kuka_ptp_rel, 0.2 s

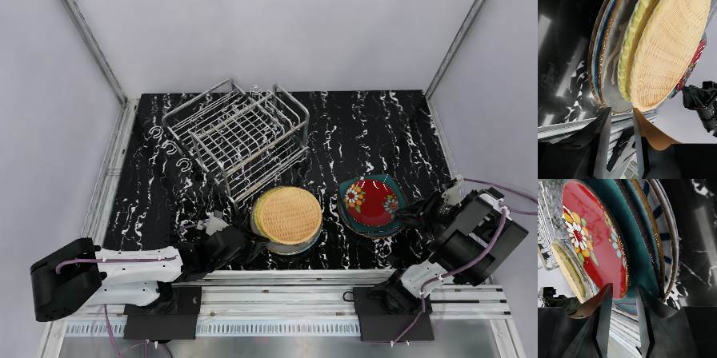R joints -48 89 44 -47 -50 -10, 225 -361 83, 55 53 -65, -37 -55 -75, 20. L joints -65 65 15 9 -18 -105, 147 41 71, 58 -53 -62, 47 -40 79, 21. Camera -169 11 963, 50 1 -86, 0 -100 -1

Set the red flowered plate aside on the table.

R: PTP_REL {A1 1.66, A2 2.64, A3 1.14, A4 -0.16, A5 -0.05, A6 -0.29}
R: GRIP(20.0)
L: PTP_REL {A1 0.07, A2 2.41, A3 0.74, A4 0.31, A5 -0.35, A6 -0.06}
L: GRIP(19.9)
